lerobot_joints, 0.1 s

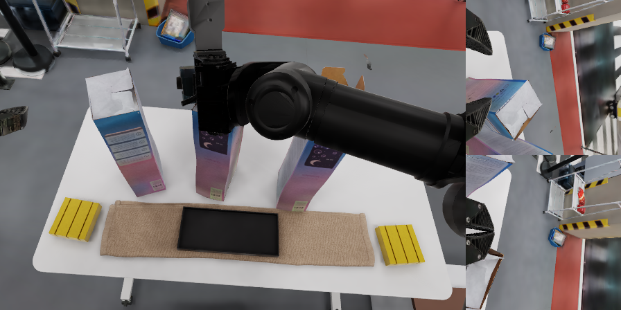R joints 60 -159 -77 -90 -147 15 -58, 623 50 460, 76 18 -62, 18 -98 -6, 0. L joints -127 88 -86 -111 117 67 18, 495 351 502, 78 -27 -57, -32 -95 1, 59. Camera 156 2 937, 50 -5 -86, -1 -100 5
{"right_j1.pos": 59.7, "right_j2.pos": -158.8, "right_j3.pos": -77.3, "right_j4.pos": -90.2, "right_j5.pos": -147.3, "right_j6.pos": 15.0, "right_j7.pos": -58.0, "right_grip.pos": 0, "left_j1.pos": -127.4, "left_j2.pos": 87.9, "left_j3.pos": -86.2, "left_j4.pos": -110.8, "left_j5.pos": 117.3, "left_j6.pos": 66.9, "left_j7.pos": 18.0, "left_grip.pos": 62}

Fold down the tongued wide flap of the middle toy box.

{"right_j1.pos": 59.6, "right_j2.pos": -152.1, "right_j3.pos": -77.0, "right_j4.pos": -97.5, "right_j5.pos": -145.7, "right_j6.pos": 14.1, "right_j7.pos": -58.1, "right_grip.pos": 0, "left_j1.pos": -127.4, "left_j2.pos": 87.9, "left_j3.pos": -86.2, "left_j4.pos": -110.8, "left_j5.pos": 117.3, "left_j6.pos": 66.9, "left_j7.pos": 18.0, "left_grip.pos": 63}
